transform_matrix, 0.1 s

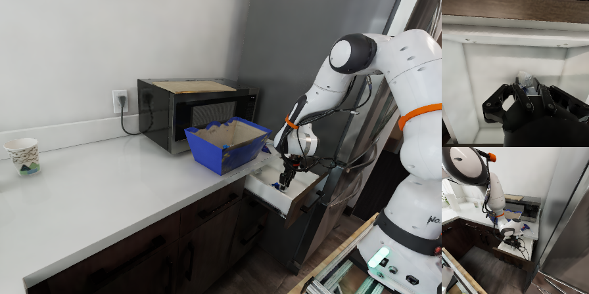R 465 -199 -108, -3 0 -100, -17 99 1, 43. Camera -27 661 496, 70 -57 -43, -58 -80 13
matrix: -0.985 -0.172 -0.033 0.465 -0.172 0.985 0.000 -0.199 0.033 0.006 -0.999 -0.108; gripper: 0.043

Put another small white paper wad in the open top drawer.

matrix: -0.985 -0.172 -0.002 0.473 -0.172 0.985 0.000 -0.204 0.002 0.000 -1.000 -0.113; gripper: 0.052
